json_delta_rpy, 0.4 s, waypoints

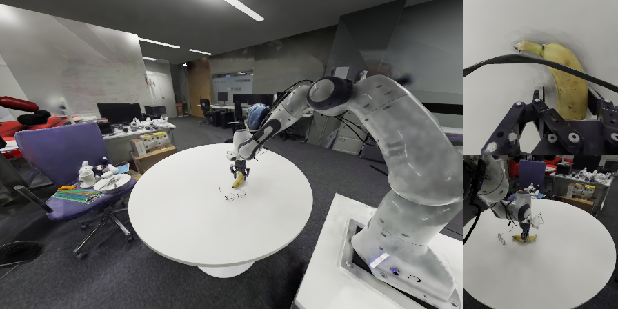R 662 -41 15, 0 -1 -100, -93 -36 0, 60. Camera 168 542 571, 63 -64 -44, -72 -70 0

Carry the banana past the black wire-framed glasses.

{"arm": {"position": {"x": -1.9, "y": -0.2, "z": 2.7}, "rotation": {"roll": -0.1, "pitch": 0.2, "yaw": 0.1}, "grip": 0.68}}
